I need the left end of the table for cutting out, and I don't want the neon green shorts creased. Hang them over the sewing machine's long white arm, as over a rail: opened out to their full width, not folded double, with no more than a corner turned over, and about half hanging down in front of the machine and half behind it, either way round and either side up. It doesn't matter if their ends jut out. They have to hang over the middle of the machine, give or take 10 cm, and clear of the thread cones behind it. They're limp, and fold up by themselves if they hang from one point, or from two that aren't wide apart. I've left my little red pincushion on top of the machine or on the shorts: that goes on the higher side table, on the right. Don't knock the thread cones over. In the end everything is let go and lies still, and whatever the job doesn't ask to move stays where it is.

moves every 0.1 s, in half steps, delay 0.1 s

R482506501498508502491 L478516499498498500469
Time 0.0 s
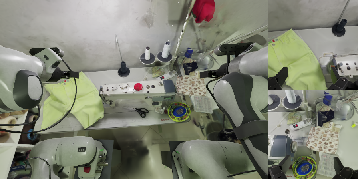C562 R590627334502588547600497502088e574581185 L411627338502588547600499499088e426579189

R463510503495516503491 L456530498494496499469
R449514505493520505493 L438542497492496499472
R451512507493522505500 L439542499492498501482
R453510505493522505500 L441540500492496501491
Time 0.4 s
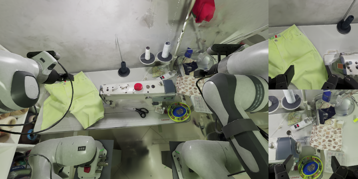C562 R583629334504590544600500490079e572579186 L402633337501590543600498502062e427576192

R451510505493522505500 L441542500492496499500
R451512505493520505500 L439540499494496499500
R453512505493520505500 L440540497494496499500
R451512505493522505500 L440540497492496501500
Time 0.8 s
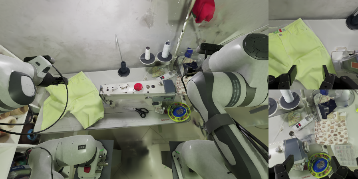C562 R572632335507592539597503475079e568576189 L390642337501592538600497505057e426570198

R451510505493522505500 L440542497492496501500
R451510505493520505500 L437540501492496501500
R452510507493520505500 L439540499492496499500
R453512505493522505500 L440540497492496499500
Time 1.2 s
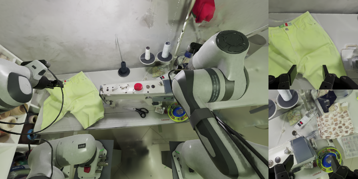C562 R562635336509594533592505460079e565572194 L378650336500594533600497508057e425564207

R451512505493522505500 L440540497492498501500
R451512505493522505500 L440540497494498501500
R451510507493522507500 L439540499492496499500
R451512507493520505500 L439540499492496499500
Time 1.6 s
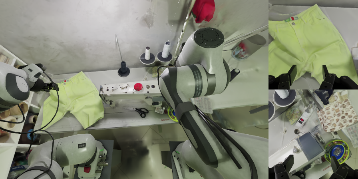C562 R552637337510596527584507445079e562569199 L365659335499596528599497511057e421559218

R451510507493520505500 L439540499492496499500
R449512505493522505500 L443540500494496499500
R449510505493522505500 L444542498494496499500
R451512505493520505500 L443540502492496499500
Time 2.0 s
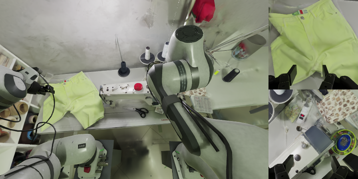C562 R542640338510597521574507433079e559565206 L353667334499598522599498515057e416555231

R451512505493520505500 L441540502492496499500
R451512507493522505500 L441540502492498499500
R449512507493522505500 L441542500494498499500
R449510507493520505500 L441542500492496499500
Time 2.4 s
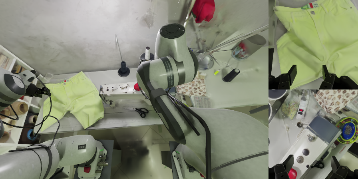C562 R530643339509599515560507420079e556562213 L340677334499599516598498518057e411554248

R451510505495520505500 L441540502492496499500
R451512505495522505500 L441540502492496499500
R449514505493522505500 L441540500494496499500
R449512507493520507500 L442540498494496499500
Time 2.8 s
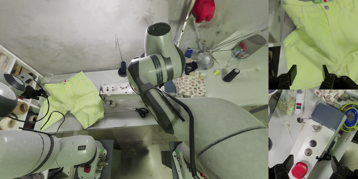C562 R521646340507599511549506413079e554560219 L329684333499599511598499521057e407556263

R451510507493520507500 L441540500492496499500
R451510505493520505500 L439542499492496499500
R453512503493520503500 L445538500492498499500
R469506506495512503500 L467524501
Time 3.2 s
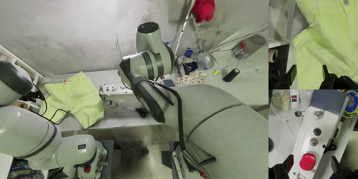C562 R511648341504600505535504406079e553558226 L317693332499600505597500524057e404561279

R479504505495510503500 L476516501498498498500
R477504503497510504500 L476516501498498498500
R473506502498508502500 L470522498496498499500
R479504503498508502500 L477520503
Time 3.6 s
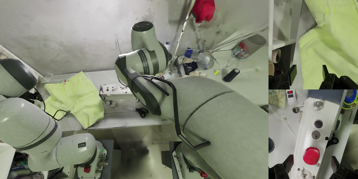C562 R506649341502600502527502404079e553557231 L311697332499600503597500525057e400565285

R483504504498508502500 L485512504498498498500
R487502504 L484508498
R490502503498504502500 L486510500
R490502503 L490510503498500500500
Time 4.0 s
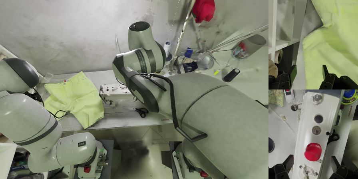C562 R503650341501600501523501403079e553557234 L307699332500600501596500526057e398568289

R490504503498504502500 L488512500
R488502502500506500500 L488508500
R492500503 L494504499
L498502500
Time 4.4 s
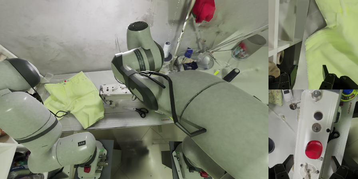C562 R501651342500600500520500402079e553557235 L305701332500600500596500526057e397570291

hold
hold
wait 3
R500512500 L493518507500496500500
R500522498 L484534512
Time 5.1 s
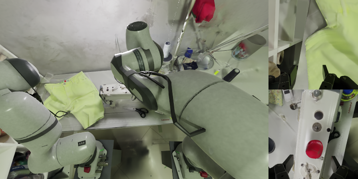C562 R501651342500600500520500402079e553557236 L305701332500600500596500527057e396571292

R502536498 L477556517498494500500
R502536498 L477558519500492500500
R500526500 L482540514500494502500
R500524500 L487532506
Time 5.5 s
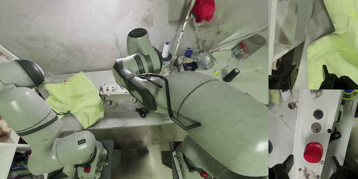C562 R501658341500600500520500402079e553556237 L301713335500600499595500531057e391578299

R500526498 L496528501
R502530498 L496532501
R502516500 L494520501
R500510500 L496512501
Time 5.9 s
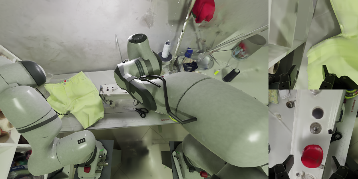C562 R501662341500600500520500402079e553556239 L301718336500600499595500532057e389581301

R500512500 L496510501
R500516500 L498516500
R502516500 L496518499
R502512500 L498516500
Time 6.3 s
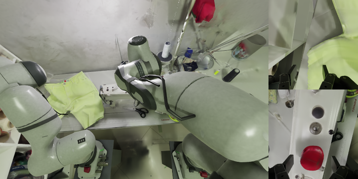C562 R501664341500600500520500402079e553556240 L300720336500600499595500532057e388582302

R502512498 L498520500
R500512500 L498520500
R500508500500500500460 L498514498500500500460
R502502500500500500460 L498512498500500500460
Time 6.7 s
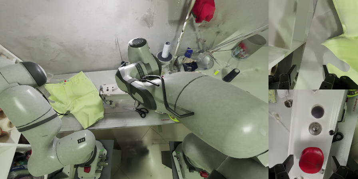C562 R500666341500600500520500402078e554556241 L300721336500600500595500532056e388583302

R502500500500500500460 L498512498500500502460
R502500500500500500460 L495512493500500502460
R502500500500500500460 L495514491498500502465
R502500500500500500460 L499510490498498502470
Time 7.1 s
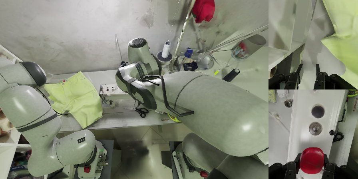C562 R501667341500600500520500402044e554556242 L301721337501600501595499531023e388583302

R502500498500500500460 L497510490497498504484e501504504
R500500498500500500460 L497506492497500504491
R500500498500500500460 L499504492498500502491
L499504492498500502491
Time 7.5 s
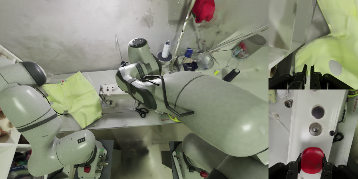C562 R501667341500600500520500402041e554556241 L300721337500600501595500532010e388583302

L501504494
L501504494
L501504494
L501504494
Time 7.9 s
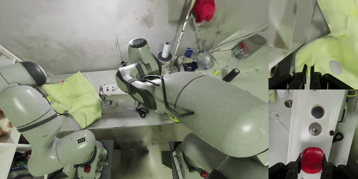C562 R501667341500600500520500402041e554556241 L300721337500600501595500532009e388583302

L501504494
L501504494
L501504494
L501504494
L501504494
L501504494
L501504494
L501504494
L501504494
L501504494
L501504496
L501504496
L501504496
R504472501 L503486496
R510446501 L505466497
R534422501 L506436499
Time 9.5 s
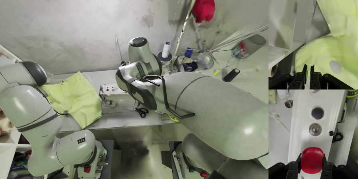C562 R501664341500600500520500402041e553556239 L300720336499600500595501532009e389582301

R557424500 L508416503
R572458504 L508424503
R570490504 L510440503
R570510502 L508450503
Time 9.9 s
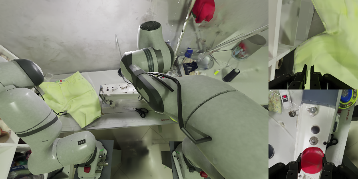C562 R515652342500600500520500402041e553558230 L302705336500600499595501531009e394575296

R542502502 L505464505
R540498502 L508460503
R554502502 L512456504
R580502505 L515442508
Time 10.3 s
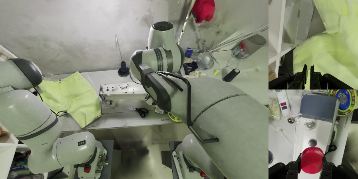C562 R524652342500600500520500402041e553558228 L303699336499600499595501532009e396572293

R548502505 L511460506
R542500504 L512466504
R556502502 L519460507500502500491
R580502503 L529440512
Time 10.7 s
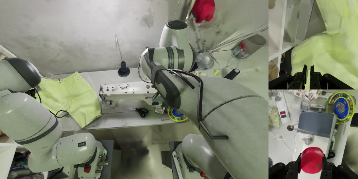C562 R535652343500600500520500402041e554558226 L305692337500600499595501531009e399568290

R546502503 L520456505
R542502504 L520466503
R556502502 L527464508500502500491
R580504503 L538446516
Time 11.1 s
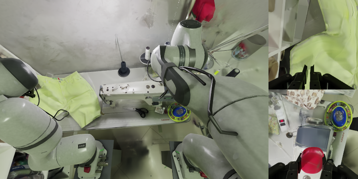C562 R546652343500600500520500402041e554558225 L310684338500600499595501530009e402564284

R548504505 L523462505
R542504504 L522470503
R556506502 L533468509502502500492
R581508501 L546450517
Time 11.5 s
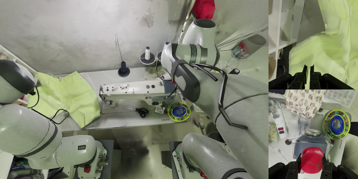C562 R558652343500600500520500402041e555558225 L316677340500600499596500529008e405560278

R548506503 L528464504
R542506504 L522470503500502500492
R556508502 L531468508
R581512501 L546452515500504500493
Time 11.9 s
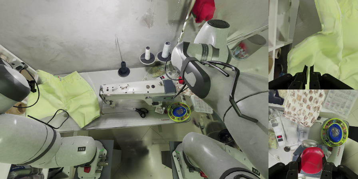C562 R569653343500600500520500402041e555558226 L322671342500600500596500528007e407557272

R548510503 L526466504
R542506504 L526474502
R554506502 L535472507
R579510501 L549456513500502500500
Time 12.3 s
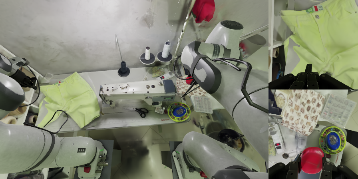C562 R580654343500600500520500402041e557557229 L329664344500600500596500526000e409556265

R550510503 L528470504
R544508504 L526478502
R556506502 L537474507502502500500
R579510501 L553460510
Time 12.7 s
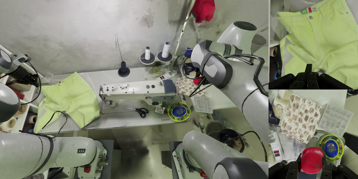C562 R592656343500600500520500402041e558556232 L336659346500600499597500525000e410554259

R550510503 L532472501
R542508506 L528480500498502500500
R554510502 L539478508
R579518501 L555466510500504500500
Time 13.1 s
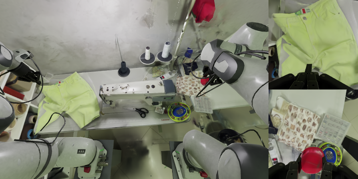C562 R603657343500600500520500402041e561555235 L343654347500600499597500524000e411554253

R552514505 L532476501
R542514506 L529482496
R552518503 L540480502
R574528503 L557470508500502500500
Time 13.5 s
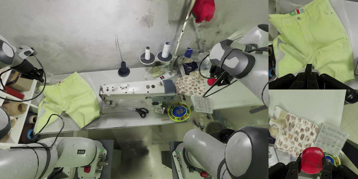C562 R614660343500600500520500402041e565554240 L351649348500600500597500522000e412553249

R550522505 L534478501
R540520506 L531484498500502500500
R548524503 L542482502
R570538502 L560474504502502500500
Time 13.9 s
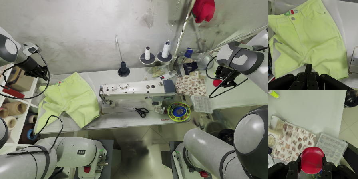C562 R624664343500600500520500402041e570553245 L360646349501600499598500521000e413553245

R548528507 L534482501
R537526507 L531486498500502500500
R544530504 L540482500
R564548503 L560474504500502500500
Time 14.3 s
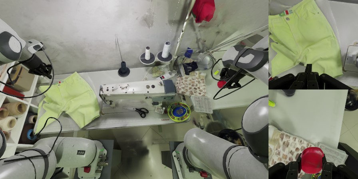C562 R634670344500600500520500402040e576553251 L368643350500600499598500519000e413554241

R544534506 L536482499
R535528509 L531486498500502500500
R542532506 L542482502
R562552503 L560474504502502500500
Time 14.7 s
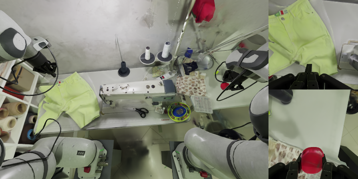C562 R643677344500600500520500402040e583554258 L377640350500600499598500518000e414554238

R542538504 L536482499
R533530507 L531486498500502498500
R537534507 L542482500
R558556504 L562474505
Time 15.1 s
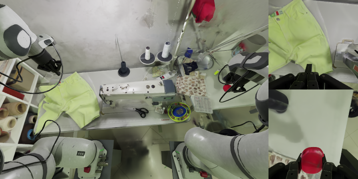C562 R651685345500600500520500402040e590556264 L385636351500600499599500517000e415554236

R542540506 L538480501
R520534505 L536482501502502500500
R508534503 L544480502
R514550502 L558476502500504500500
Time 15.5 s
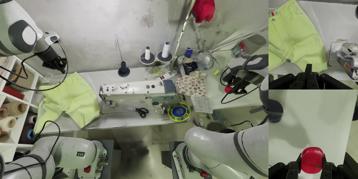C562 R658693345499600500520500402040e597559269 L394633352500600500599500515000e416554235

R514534504 L531484498
R506518503 L520488501
R502516500 L522488501
R500524500 L530486500
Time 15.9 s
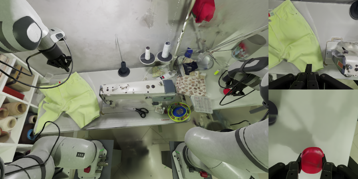C562 R659699345499600500519500402040e600561273 L402630352500600499599500514000e416554234

R502524502 L524486499
R502518502 L516488498
R502514502 L514490500502502498500
R502516500 L516490500
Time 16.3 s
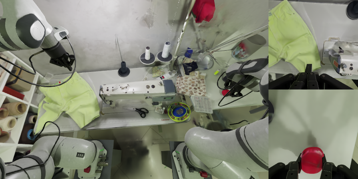C562 R659703345500600500520500402040e601562274 L406629353500600499599500514000e417554234

R502516500 L516490498
R502516502 L516490498
R502510502 L510492497
R502506502 L504494499
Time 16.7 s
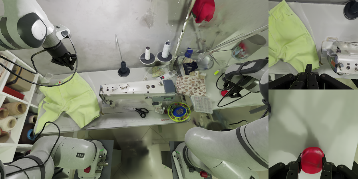C562 R659705345500600500520500402040e602563275 L408628353500600500599500513000e417554234

R504502501 L502494498
L502494498
L502496498
L502496498
L500496498
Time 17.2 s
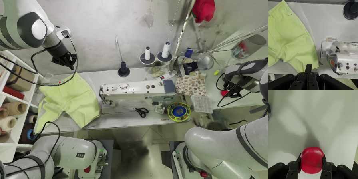C562 R660705345500600500520500402040e603563275 L409628353500600500599500513000e417554234

hold
hold
hold
hold
R500500502500500500535 L497528508500494500540
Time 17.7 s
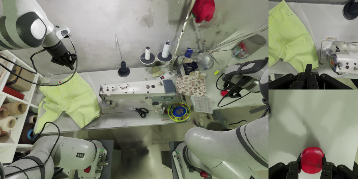C562 R660705345500600500520500402040e603563276 L409627353500600500599500513000e417554234

R500500502500500500535 L492556513500490500540
R500500500500500500535 L489576519500488500540
R500500498500500500528 L487572518500486500540
R500500498500500500518 L489566519500486500540
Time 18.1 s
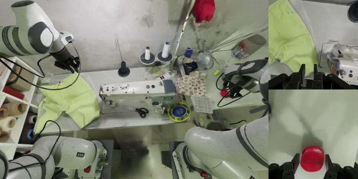C562 R660705345500600500520500402061e603563276 L407638355500600499598500521025e417554237

R500500498500500500510 L492544513500492500532
L492546513502492500523
L490552515502488500515
L488574516500486500505
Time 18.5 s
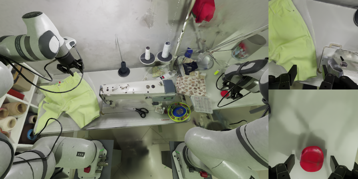C562 R660706345500600500520500402075e603563276 L406649357500600500596500529059e418553242

L494552515500492500500
R500484500 L494542515500492500500
R500468500 L490550513502488500500
R498456500 L487576518500486500500
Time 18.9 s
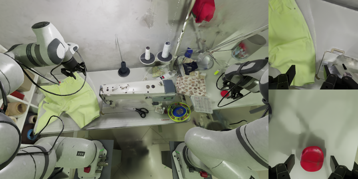C562 R660704345500600500520500402075e602563275 L404660360500600499593500536062e419553249

R496472497 L494554515502492500500
R496466499 L494542513500492500500
R498450502 L490548513500488500500
R498428502 L488574516500486500500
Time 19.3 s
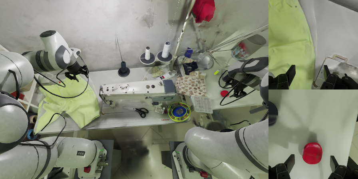C562 R660696345501600500520500402075e599560272 L402671362501600499590500544062e419553257

R496452499 L492554517502492500500
R496464499 L494542513502492500500
R498456502 L490548513500488500500
R498436502 L488572516500486500500
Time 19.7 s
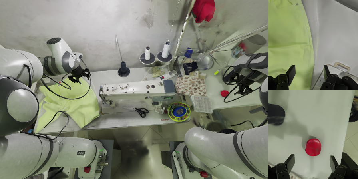C562 R660686345501600500520500402075e594558267 L401683365501600500586500551062e419554266

R496450499 L492554515500492500500
R496470499 L494532513502494500500
R498474502 L495526509500494500500
R498466502 L493536509500494500500
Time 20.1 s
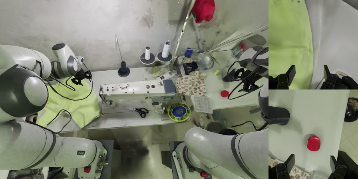C562 R660676345501600500520500402075e591556263 L399694367501600499582500557062e419557275

R496470499 L494534511500494500500
R496482499 L497520510
R498486502 L497514506500498500500
R498484502 L497516506500498500500
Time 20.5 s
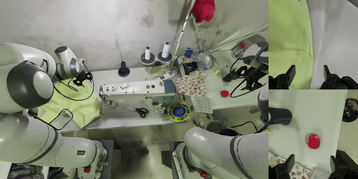C562 R660672345501600500520500402075e589555262 L398699369501600499580500560062e419559280

R498484502 L497516506502496500500
R496486501 L497516506
R496486501 L497514504
R496490499 L497510504500498500500
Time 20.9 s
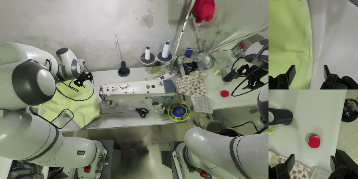C562 R660669345501600500520500402075e588555261 L398702369501600500579500562062e420560282

R498494500 L497504504
hold
hold
R496500501
